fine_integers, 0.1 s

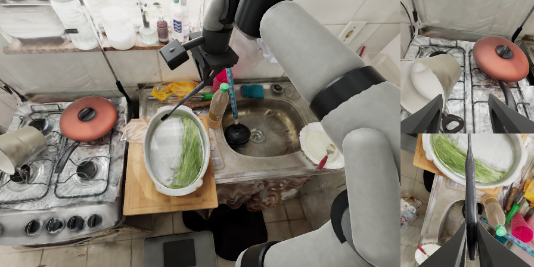R 494 -139 444, -3 9 -100, 93 36 0, 11. L 423 488 243, 89 -10 -45, -3 -99 16, 48. Camera 160 -61 799, 46 -11 -88, -13 -99 6
49411,-13902,44380,-17343,-25218,-865,1122,42259,48800,24330,25466,862,15556,4809

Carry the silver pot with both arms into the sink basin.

49419,-13912,44374,-17351,-25210,-874,0,42336,51641,22765,24430,3935,13608,4940
